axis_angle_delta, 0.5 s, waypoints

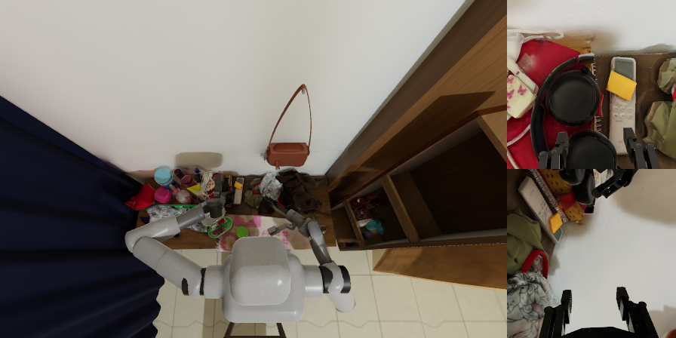R 352 -44 191, 62 71 -34, 23 26 94, 49. L 421 194 136, 55 -7 -83, 0 -100 9, 60. Camera 79 17 1323, 37 1 -93, -2 -100 -2

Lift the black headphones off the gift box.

right position: 0.0 0.0 0.0; gripper: 5.0
left position: -1.4 1.0 0.2; rotation: 0.21 0.70 0.68 15.1; gripper: 5.8
